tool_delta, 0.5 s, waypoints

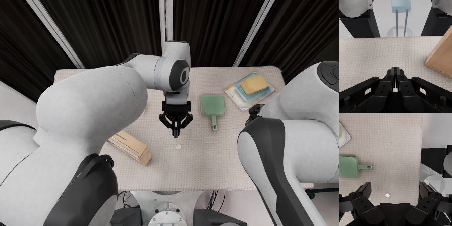R 240 561 146, -1 100 -1, -1 -1 -100, 85. L 25 722 214, 0 77 -64, -100 2 1, 1. Camera 873, 0 93 38, 100 0 0

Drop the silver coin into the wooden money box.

L434492605516545484539
